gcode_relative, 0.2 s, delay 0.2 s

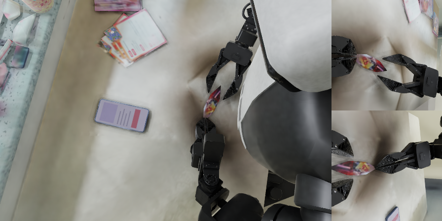R 103 -93 17, 23 82 -53, 96 -27 0, 45. L 125 -1 13, 8 -80 -59, -99 -10 0, 0. Camera 216 171 919, 4 -20 -98, -98 -19 0

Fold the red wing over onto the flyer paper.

T1 G91 G1 X0.0 Y0.0 Z0.0 A0.0 B0.0 C0.0 S44.7
T2 G91 G1 X0.6 Y-0.6 Z1.2 A-0.1 B-0.1 C-0.1 S0.0
